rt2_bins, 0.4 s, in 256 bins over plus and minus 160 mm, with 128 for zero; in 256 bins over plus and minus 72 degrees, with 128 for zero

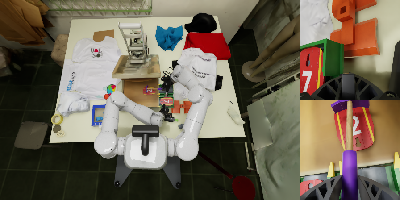R 481 -117 165, -16 50 -85, 97 -10 -24, 19. L 316 -162 94, 52 -43 -74, -82 -1 -57, 10. Camera -15 -31 1343, 32 2 -95, 2 -100 -1

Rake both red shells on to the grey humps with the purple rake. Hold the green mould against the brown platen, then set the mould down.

0 125 138 125 128 128 128 255 128 128 128 128 128 128 255
